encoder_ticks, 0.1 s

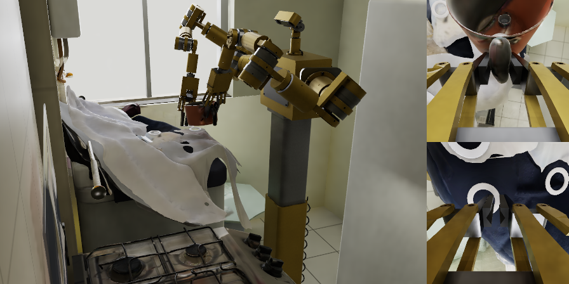R joints 38 58 -29 -100 111 69 -9, 379 -269 214, 20 15 -97, 98 -11 19, 9. L joints -38 80 7 -91 -121 66 -14, 341 1 334, 8 -44 -90, -99 -17 0, 25. Camera 936 1678 854, -32 -88 -34, -94 34 0
2484,2712,1717,905,3312,2831,1942,9,1615,2953,2133,1017,672,2794,1886,25

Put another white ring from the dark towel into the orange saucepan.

2504,2707,1720,938,3355,2855,2006,0,1615,2953,2133,1017,672,2794,1886,0
